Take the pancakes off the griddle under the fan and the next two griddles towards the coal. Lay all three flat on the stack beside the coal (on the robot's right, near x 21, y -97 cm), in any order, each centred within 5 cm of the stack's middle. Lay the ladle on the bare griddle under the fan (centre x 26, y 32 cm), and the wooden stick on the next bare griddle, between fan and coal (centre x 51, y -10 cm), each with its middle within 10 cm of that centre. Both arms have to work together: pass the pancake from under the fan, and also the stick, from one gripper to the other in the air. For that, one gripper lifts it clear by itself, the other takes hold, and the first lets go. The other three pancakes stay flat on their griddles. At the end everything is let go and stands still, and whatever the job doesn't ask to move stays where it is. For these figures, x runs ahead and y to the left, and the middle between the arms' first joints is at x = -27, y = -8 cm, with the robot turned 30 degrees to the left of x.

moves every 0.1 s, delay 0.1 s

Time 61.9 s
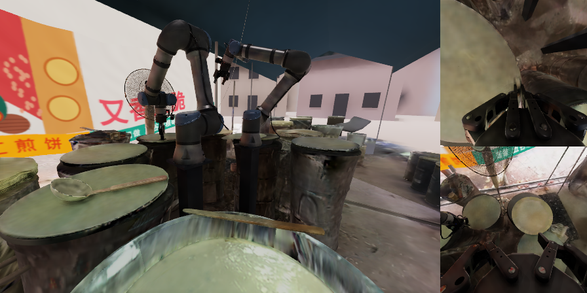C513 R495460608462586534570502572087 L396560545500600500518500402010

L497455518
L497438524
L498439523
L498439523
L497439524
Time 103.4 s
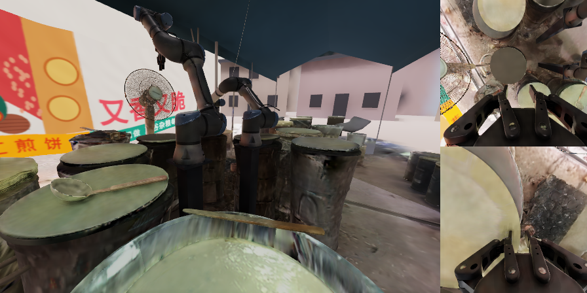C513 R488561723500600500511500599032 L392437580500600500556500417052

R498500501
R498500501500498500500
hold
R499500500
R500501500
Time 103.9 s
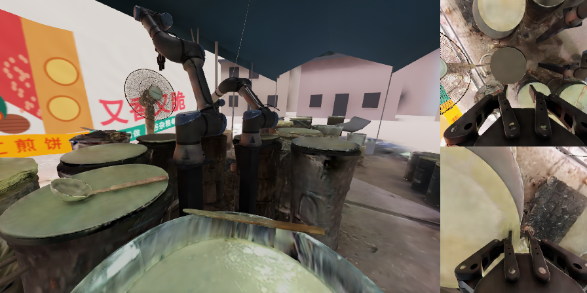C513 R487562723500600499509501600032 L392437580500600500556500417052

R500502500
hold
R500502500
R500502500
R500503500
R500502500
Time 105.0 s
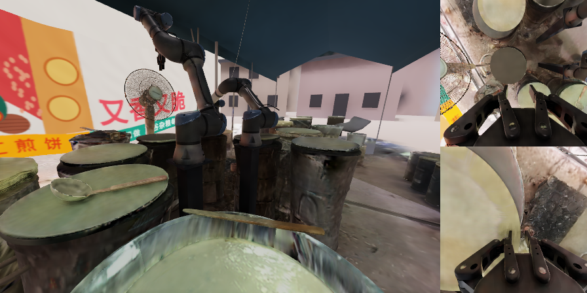C513 R487563723500600500509500600032 L392437580500600500556500417052

R500500500
hold
R500499500
R501498499
hold
R500498499500500500468
R500498500500500500468
R500498500501500500469
R501497500501500500486
R501497501501500500490
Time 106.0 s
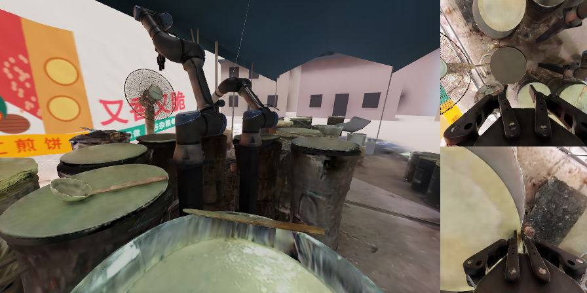C513 R487563722500600500509500600010 L392437580500600500556500417052

R501497500500500499490
R501497500500500499490
R501497500
hold
hold
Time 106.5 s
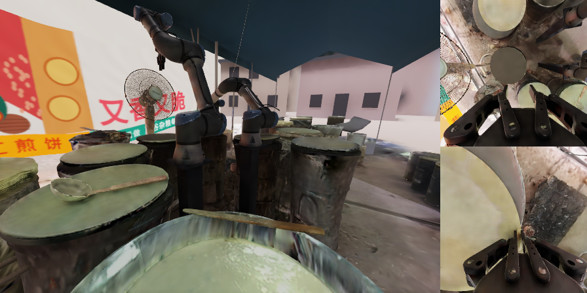C513 R487563722500600500509500600010 L392437580500600500556500417052

hold
hold
hold
hold
R500478493
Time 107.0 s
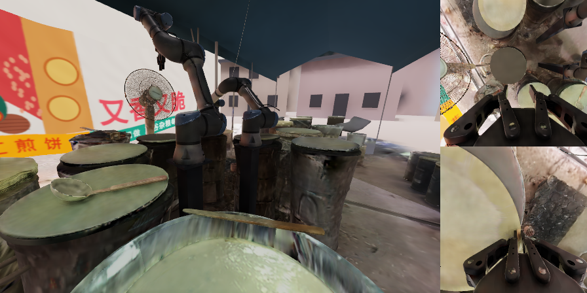C513 R487562722500600500509500600010 L392437580500600500556500417052

R499457486
R498440481
R498441481
R498442481
R498442480
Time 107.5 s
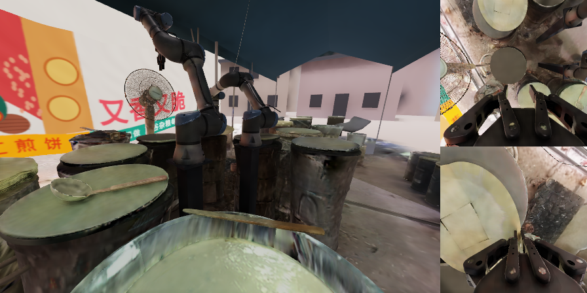C513 R487539715501600500509500600009 L392437580500600500556500417052

R498442481
R498440481
R498441482
R497441481
R497441481
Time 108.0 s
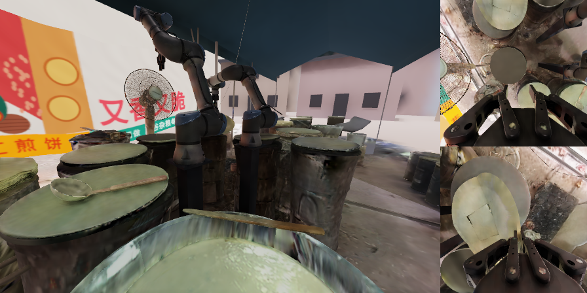C513 R486512706501600500509500600009 L392437580500600500556500417052

R498440481
R498440481
R498441481
R497441481
R498441481
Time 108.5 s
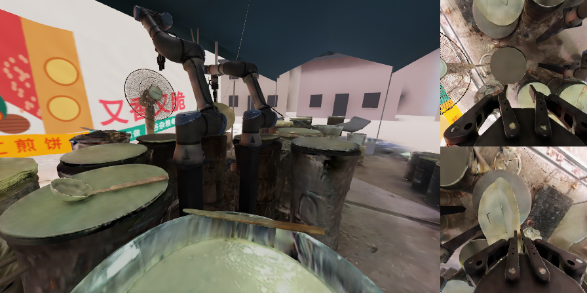C513 R486487698501600500509500600009 L392437580500600500556500417052

R498441481
R498442481
R498441481
R497443481
R497466489
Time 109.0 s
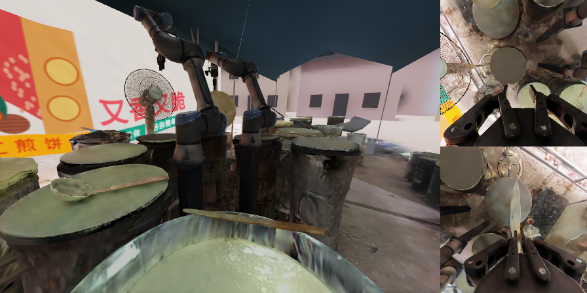C513 R485459689500600500509500600009 L392437580500600500556500417052

R498489496
R499504501
R499503501
hold
hold
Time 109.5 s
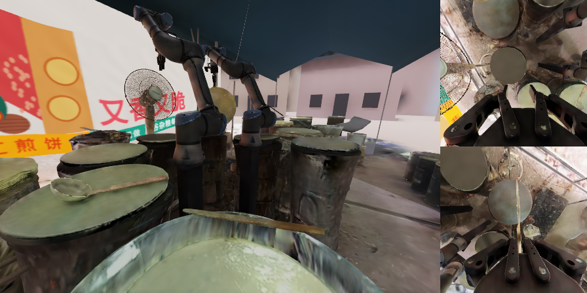C513 R485453687501600500509500600009 L392437580500600500556500417052

hold
R504500503500502501491
R515499510500508501491
R533497519500517500491
R552496527500527499491
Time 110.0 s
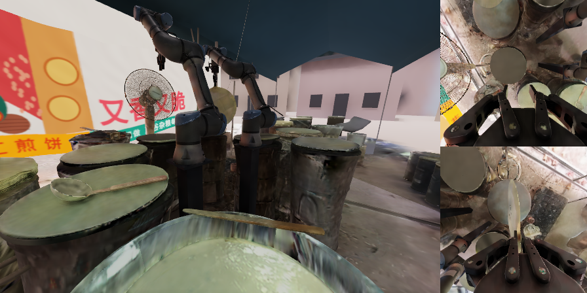C513 R488453689500600500515500599009 L392437580500600500556500417052

R569496531499534499491
R583496532499540500491
R594498529500544500491
R603500524500548500491
R609502516500549500491
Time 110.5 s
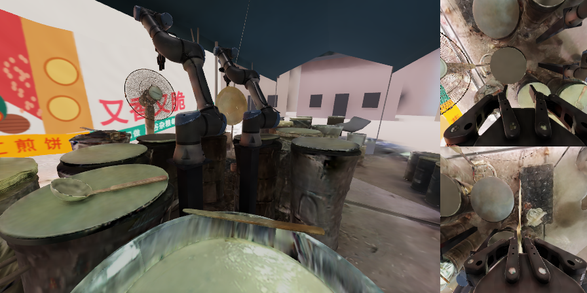C513 R528450703500600500574500568009 L392437580500600500556500417052

R609504509500548500491
R605506499499546500491
R598504491500543500491
R588505486500539500491
R572505484501533500491
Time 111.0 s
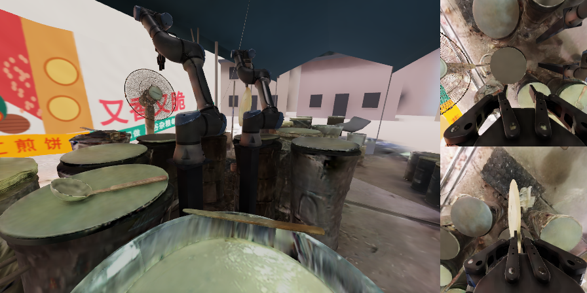C513 R571453704500600499600500508009 L392437580500600500556500417052

R554503486501525500491
R533502490500515500491
R515500495500506500491
R504500498
hold
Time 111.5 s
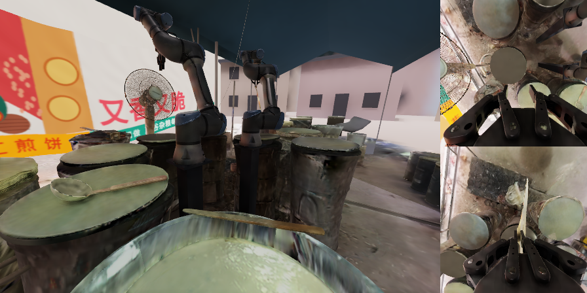C513 R590455700500600500598500478009 L392437580500600500556500417052

hold
hold
hold
R508503501500501500491
R530517504500504500491
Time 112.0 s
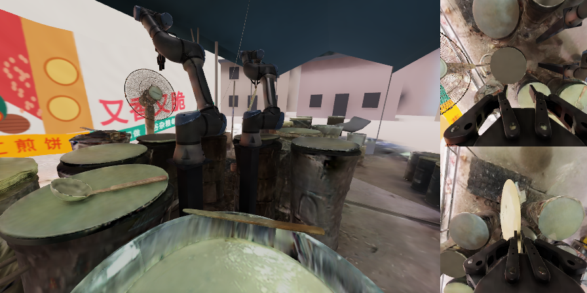C513 R590455700500600500598500478009 L392437580500600500556500417052

R563537506500509500491
R596559504499513500491
R623575494499517500491
R585553493499511500491
R596562479500513500491
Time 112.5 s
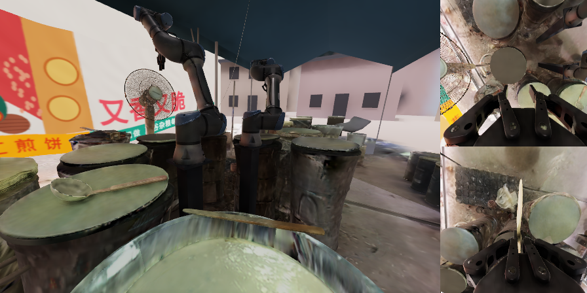C513 R626475700500600500592500462009 L392437580500600500556500417052

R617578461500516500491
R603569462499515500491
R599571448499514500491
R609583426500517500491
R594573432500515501491
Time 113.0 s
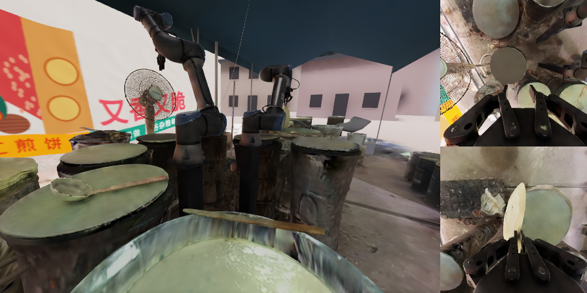C513 R672505683500600500582500442009 L392437580500600500556500417052

R580568424500514501491
R577574409500515500491
R566564418499513500491
R548554424499511500491
R541553423499510501491
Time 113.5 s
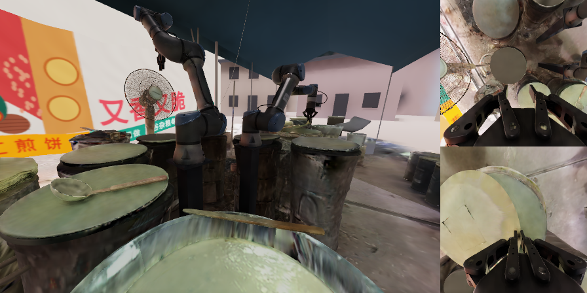C513 R709536646500600500566500425009 L392437580500600500556500417052

R544560409500512501491
R524537444500507500491
R509517476500503500491
R502506494
R499503499
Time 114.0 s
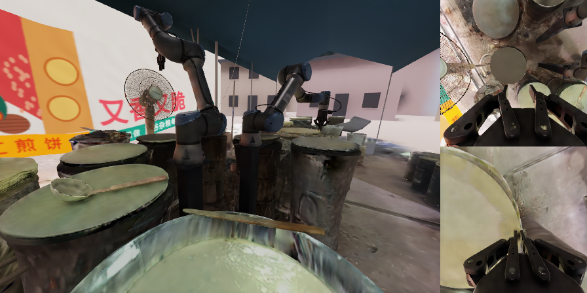C513 R721553620500600500557500418009 L392437580500600500556500417052

R499503500
R499503500
R500502500
hold
hold
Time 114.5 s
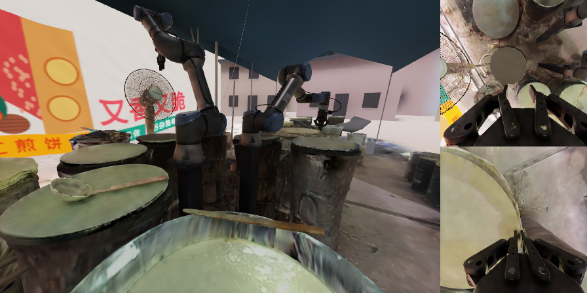C513 R721553620500600500557500418009 L392437580500600500556500417052

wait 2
R500500500500500500540
R500500500500500500540
R500500500500500500540
R500500500500500500533
R500476500500500500521
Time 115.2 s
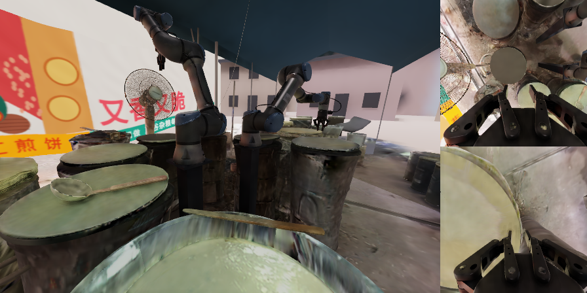C513 R721553620500600500557500418040 L392437580500600500556500417052

R500453500500500500508
R500433500
R500432500
R500456500
R500481501
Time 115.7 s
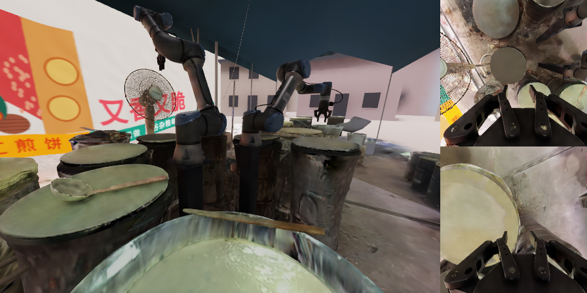C513 R721532620500600500557500418055 L392437580500600500556500417052

R500498500
hold
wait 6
L494502498500499500500
L477507492500495500500
L452516482500489500500
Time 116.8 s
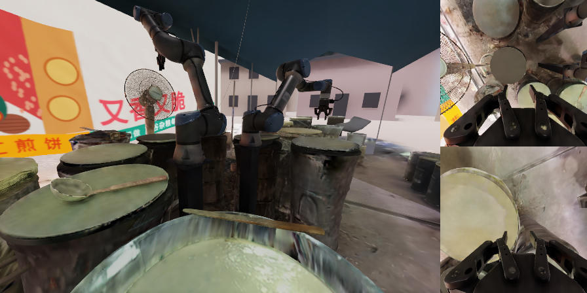C513 R721530620500600500557500418055 L390438579500600499557500418052

L429524469501482500500
L411534453501477500500
L400542435500473500500
L394550416500470500500
L396556396500467500500
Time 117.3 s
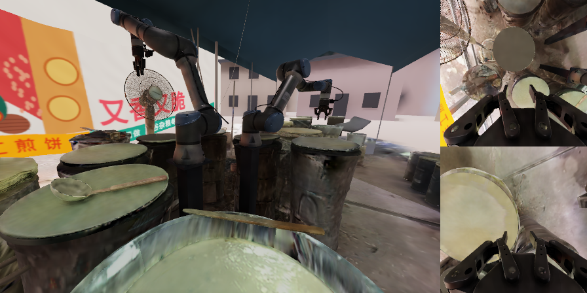C513 R721530620500600500557500418055 L354452559500600500581500441052

L436537428500478500500
L444540419500478500500
L443550397500474501500
L452544408500477500500
L466543407500477500500
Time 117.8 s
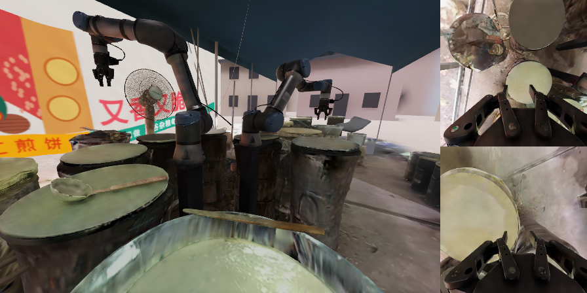C513 R721530620500600500557500418055 L321475515500600500598500480052

L474551392500474500500
L479546404500477500500
L492541411500479500500
L501546404500477500500
L509560376500470500500
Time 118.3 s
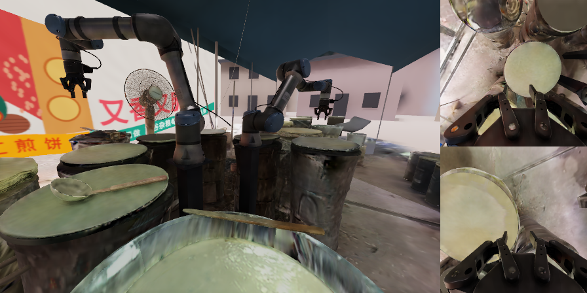C513 R721530620500600500557500418055 L312499467501600500598499520052

L518551398500474501500
L522541418500478500500
L520530441500484500500
L514518465500490500500
L506507486500496501500
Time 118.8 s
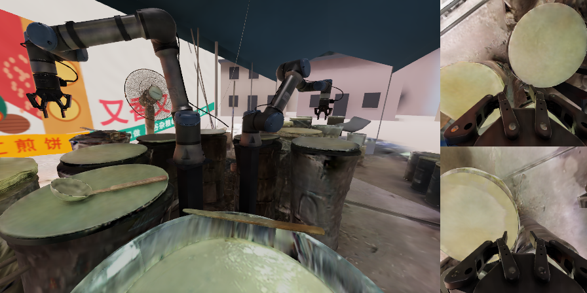C513 R721530620500600500557500418055 L320517431500600500587500550052

L502501497
hold
hold
hold
L502501494500499500500
L509504479500494500500
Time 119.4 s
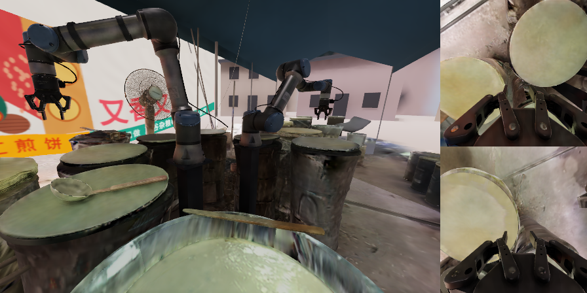C513 R721530620500600500557500418055 L321517430500600500586500551052

L520509457500488500500
L533513436500481500500
L546518421500475500500
L560521413500470500500
L574525412500467500500
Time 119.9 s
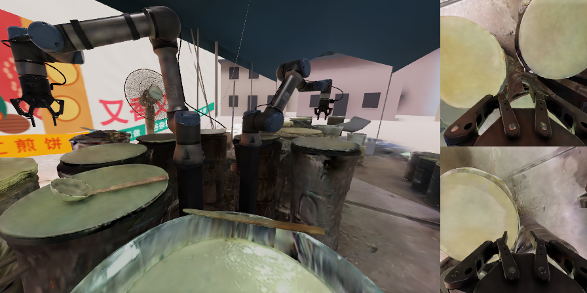C513 R721530620500600500557500418055 L338524401500600500566500575052

L587527415500465500500
L596529424500463500500
L603529435500462500500
L604530449500462500500
L602530463500463500500
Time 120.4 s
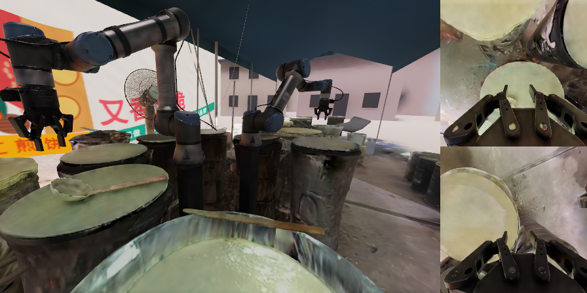C513 R721530620500600500557500418055 L377536370500600500519500598052

L595529477500465500500
L586526489500468500500
L573523497500472500500
L558519502500477500500
L542515504500483500500
